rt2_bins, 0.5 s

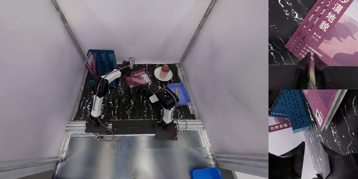R 342 -1 69, 70 60 -39, -28 -27 -92, 32. L 512 51 95, 63 -32 -71, -45 -89 0, 6. Camera -189 -31 975, 50 2 -86, 5 -100 1

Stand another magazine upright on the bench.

0 136 132 121 126 129 128 159 140 114 117 128 129 125 255
